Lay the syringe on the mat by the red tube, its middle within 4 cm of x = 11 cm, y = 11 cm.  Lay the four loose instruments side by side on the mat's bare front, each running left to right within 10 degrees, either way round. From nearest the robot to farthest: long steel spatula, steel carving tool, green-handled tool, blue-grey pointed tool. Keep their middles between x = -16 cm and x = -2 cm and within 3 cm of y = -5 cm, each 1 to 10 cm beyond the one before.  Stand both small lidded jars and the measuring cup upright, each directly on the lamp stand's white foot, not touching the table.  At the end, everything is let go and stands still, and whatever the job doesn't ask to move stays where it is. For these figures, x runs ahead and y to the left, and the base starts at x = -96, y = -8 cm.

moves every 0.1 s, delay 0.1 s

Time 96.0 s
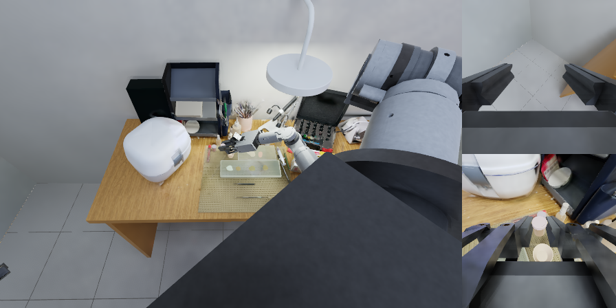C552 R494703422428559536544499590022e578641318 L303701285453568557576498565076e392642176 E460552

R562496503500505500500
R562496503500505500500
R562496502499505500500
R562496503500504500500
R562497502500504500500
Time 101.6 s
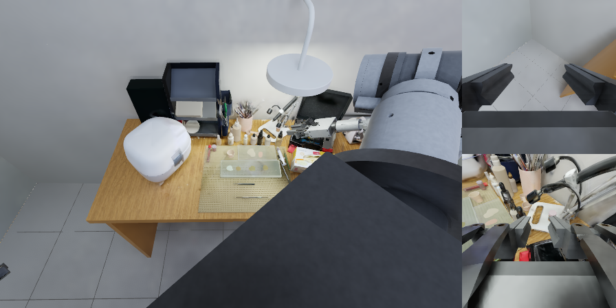C552 R572698434436559549560499580029e609632323 L304701286454568557576498565076e392642176 E460552

R458505458496498495500
R445505474496497494500e477508481
R439505485495496493500e473511497
R436506488495496493500
R439506488496496492500
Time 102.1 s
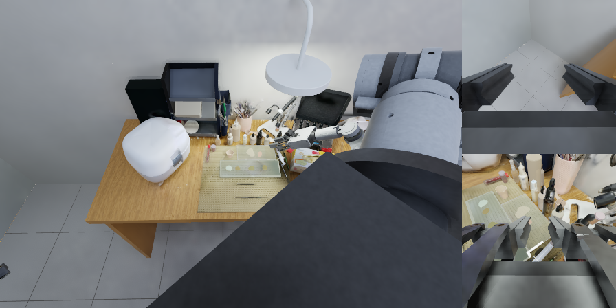C552 R544701421442570541556499583029e599636311 L304701286454568557576498565076e392642176 E460552

R439506488496496492500
R439506489496496493500
R442506490496497494500
R447505491496497494500
R461505494497497496500
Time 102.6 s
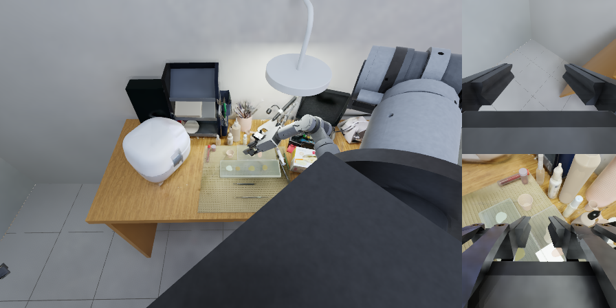C552 R514705415450581531551499586029e584641316 L304701286454568557576498565076e392642176 E460552

R475504498498499498500
R485505503
R489504509
R495502506
R499500502
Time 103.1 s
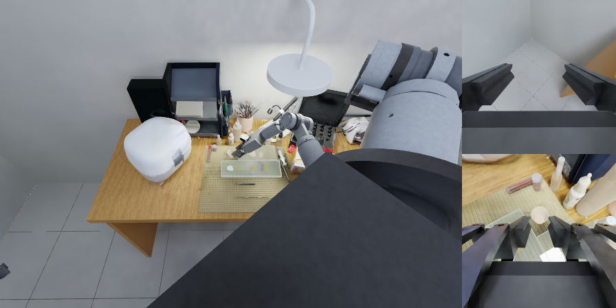C552 R505707416450582528550500587029e576642320 L304701286454568557576498565076e392642176 E460552

hold
hold
R494508503500500500520
R489516506500500500520
R490514506500500500516
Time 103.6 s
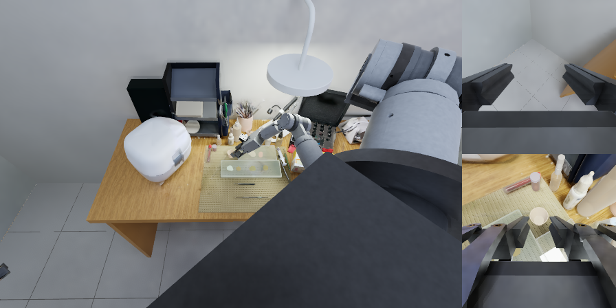C552 R503710417451582528550500586045e574642322 L304701286454568557576498565076e392642176 E460552

R493510504
R494510503
R494510504
R497505502
R499501501
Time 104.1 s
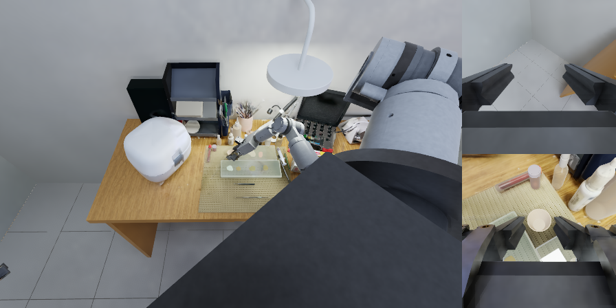C552 R500715419451582528551501586048e572642324 L304701286454568557576498565076e392642176 E460552

hold
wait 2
R500500500500499500495
R500500500500499500495
R500500500500500500495
R500500500500500500489
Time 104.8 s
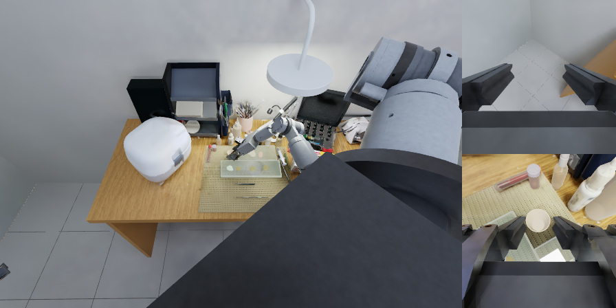C552 R501715419451582528550500587043e572642324 L304701286454568557576498565076e392642176 E460552

R500500500500500500489
R500500500500500500489
R500500500500500500490
R500499500500500500495
R500500500500500500495
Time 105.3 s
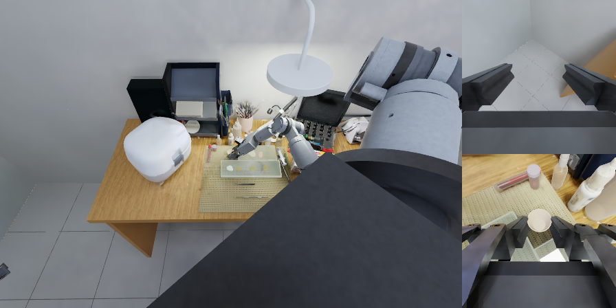C552 R501715419451582528550500587034e572642324 L304701286454568557576498565076e392642176 E460552

R500500500500500500495
R500499500500500500505
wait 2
R503487500
R505473501
R520473502
R534478503500499500500
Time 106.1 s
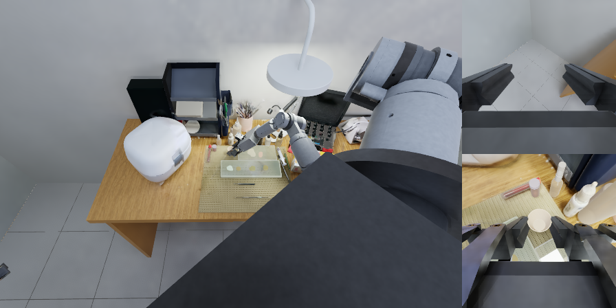C552 R503707419450582528549500587034e576641325 L303701285453568557576498565076e392642176 E460552

R551487505500498500500
R561492506501497500500
R567495505500497500500
R566495505500497500500
R566494506500498500500
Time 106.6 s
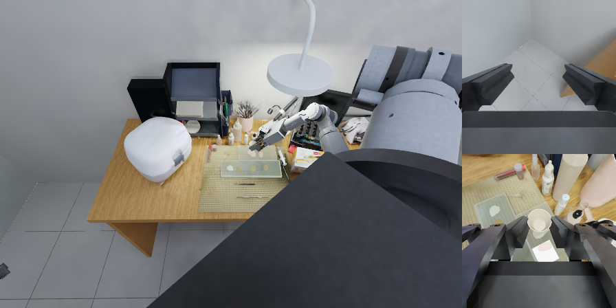C552 R534702422448581526545500589034e594638326 L304701286454568557576498565076e392642176 E460552

R564494505500498501500
R565494506500497500500
R565493506500497500500
R555489522
R546487537500499500500
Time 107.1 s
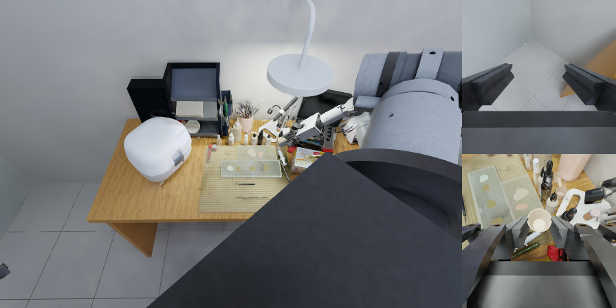C552 R567699426447582523541501591034e611630333 L304701286454568557576498565076e392642176 E460552

R527486549
R513488554499500499500e495485557
R502495544e489489546
R498501531
R496511515
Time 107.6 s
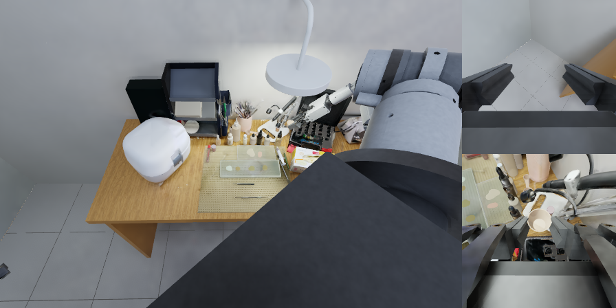C552 R574695449447582523540501592034e613624353 L303701285453568557576498565076e392642176 E460552

R493518504
R492519501
R493518502
R496510502
R499502501
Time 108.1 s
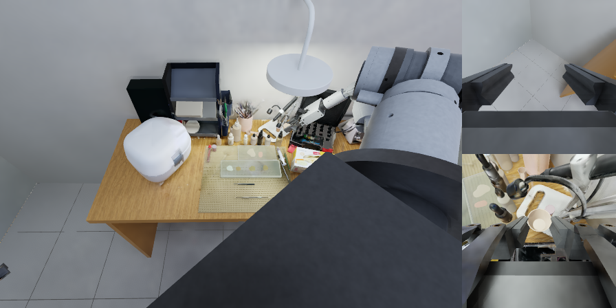C552 R572703451447582523540501591034e610624357 L304701286454568557576498565076e392642176 E460552

hold
hold
R498507501
R496513502
R495515503
R494515503
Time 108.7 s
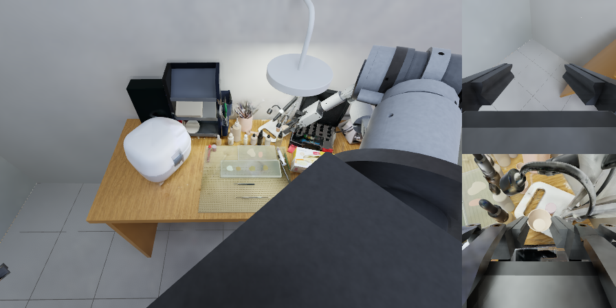C552 R571708452447582523540500592034e608625358 L304701286454568557576498565076e392642176 E460552

R495512504
R497509504
R498508502
R498506502
R499505501
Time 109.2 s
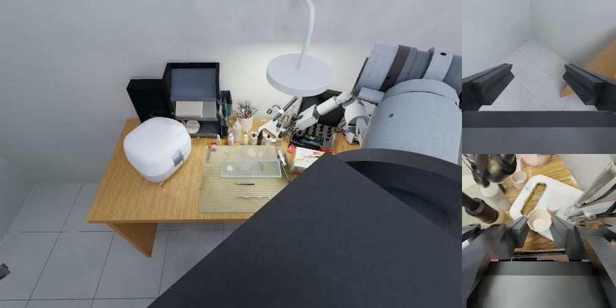C552 R569714452447582523540501592034e605625360 L304701286454568557576498565076e392642176 E460552

R500504500
hold
hold
hold
hold
R500500500500500499514
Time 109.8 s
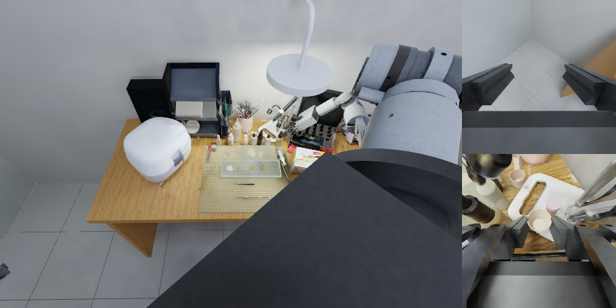C552 R569714453447582523540501592034e605625360 L304701286454568557576498565076e392642176 E460552

R500500500500500499510
R500500500500500500507
hold
hold
hold
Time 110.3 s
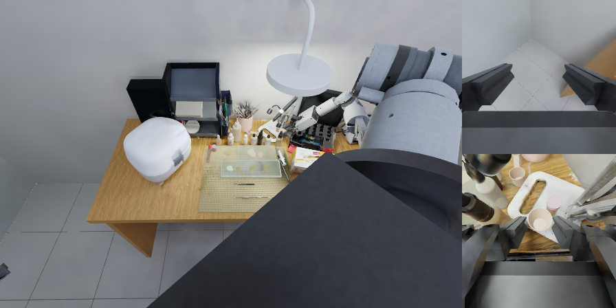C552 R569714453448582523540500592043e605625360 L304701286454568557576498565076e392642176 E460552

R501492498
R503485495
R507478496
R510473499
R511468497
R512466494
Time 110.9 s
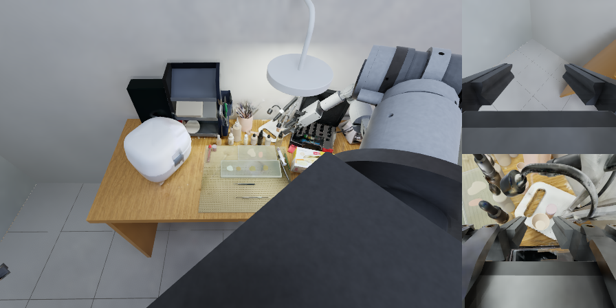C552 R572702451448582523540500592043e609625354 L304701286454568557576498565076e392642176 E460552

R508478474
R503490457
R491504444500500501500
R482510441
R462511458498505499500
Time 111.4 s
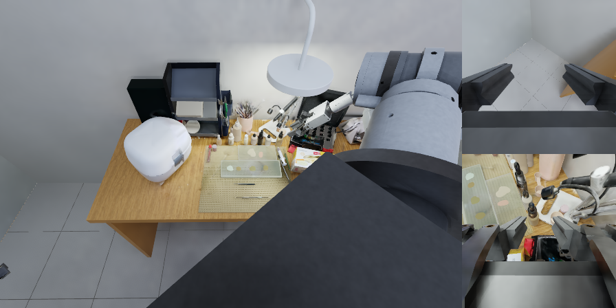C552 R570697431447581524540499592043e611629339 L304701286454568557576498565076e392642176 E460552

R445508478496510496500
R436506491497509495500
R434505496497508496500e451518499
R434504497497508496500e446516502
R433504496497509495500
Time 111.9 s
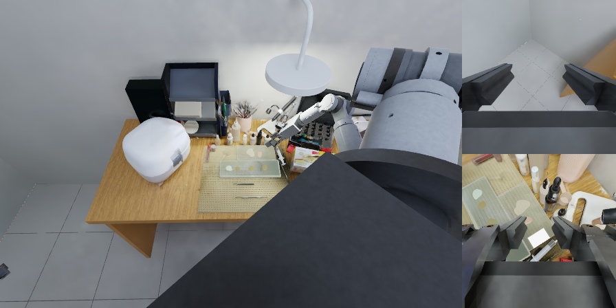C552 R539701425458587527556501583043e592638330 L304701285453568557576498565076e392642176 E460552

R434505496497509495500
R434505496497508496500
R436504497497508496500
R436504498497508495500
R435503499497508495500
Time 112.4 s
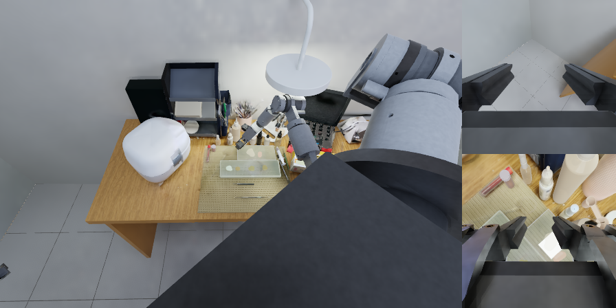C552 R506704423471592527570500572043e563640333 L304701285454568557576498565076e392642176 E460552

R436501499497508496500
R453501501498506497500
R465501502499504498500
R481501507
R490500513
